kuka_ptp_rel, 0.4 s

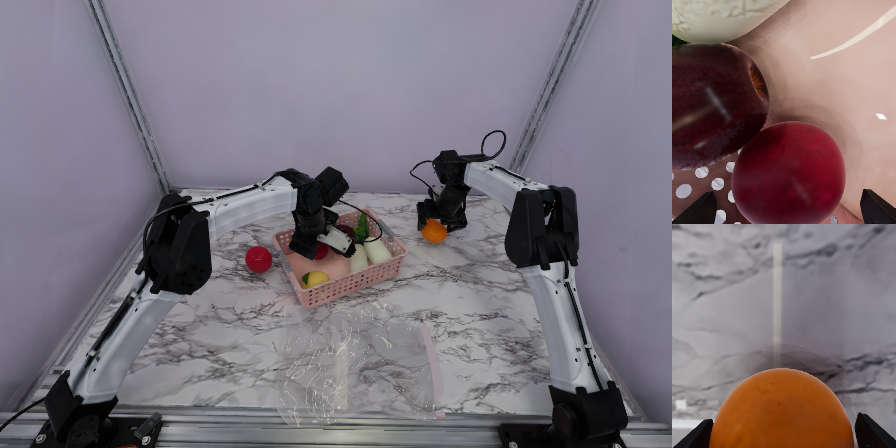R joints 11 144 131 -63 -2 11, 534 -289 40, 24 8 -97, 1 -100 -8, 83. L joints -43 143 132 -60 -13 78, 437 46 67, 39 -5 -92, -80 47 -37, 86. Camera -174 3 648, 76 -1 -65, 1 -100 2

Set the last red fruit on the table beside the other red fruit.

R: PTP_REL {A1 0.76, A2 -10.68, A3 -10.32, A4 1.12, A5 0.19, A6 -1.92}
R: GRIP(83.8)
L: PTP_REL {A1 0.43, A2 2.01, A3 0.19, A4 2.05, A5 0.16, A6 0.45}
L: GRIP(87.5)
